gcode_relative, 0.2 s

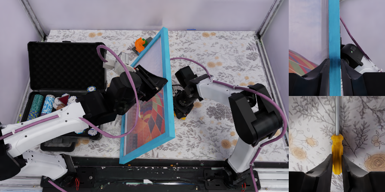R 266 -124 18, 7 38 -92, 86 -49 -14, 17. L 246 -37 297, 80 -51 -31, 0 -53 85, 20. Camera -186 -5 929, 51 3 -86, 2 -100 -2

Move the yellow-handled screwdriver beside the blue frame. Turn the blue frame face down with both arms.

T1 G91 G1 X0.0 Y-0.3 Z-0.7 A0.0 B-0.1 C-0.1 S0.0
T2 G91 G1 X0.0 Y0.0 Z0.0 A0.0 B0.0 C0.0 S0.0
